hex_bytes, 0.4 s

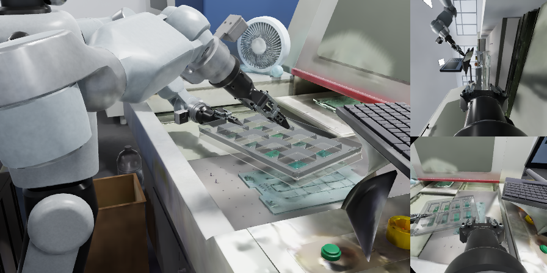R 158 285 786, 68 67 30, 41 0 -91, 39. L 105 437 1133, 60 0 -80, 0 100 1, 40. Camera 555, 0 37 93, 100 1 0

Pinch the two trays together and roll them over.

80080080080080080099F8066B3804800800800FFF
